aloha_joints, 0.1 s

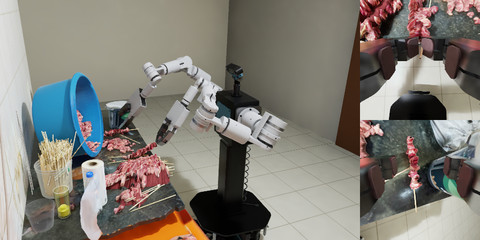R joints 33 100 124 42 -67 77 31, 696 -334 882, 47 -51 -72, -8 -84 54, 101. L joints -29 101 -11 -92 -85 102 -107, 517 33 845, 57 1 -82, 5 -100 2, 14. Torso joints 10. Base. Head 0 26. Camera 884 1755 1640, -26 -90 -34, -96 28 0
[-0.505, 1.771, -0.195, -1.604, -1.481, 1.787, -1.871, 0.13, 0.583, 1.747, 2.165, 0.725, -1.161, 1.351, 0.536, 1.00, 0.010, 0.000, 0.000, 0.000, 0.000, 0.459]

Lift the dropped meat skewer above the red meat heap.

[-0.524, 1.781, -0.204, -1.547, -1.498, 1.795, -1.821, 0.13, 0.583, 1.747, 2.165, 0.725, -1.161, 1.351, 0.536, 1.00, 0.010, 0.000, 0.000, 0.000, 0.000, 0.459]
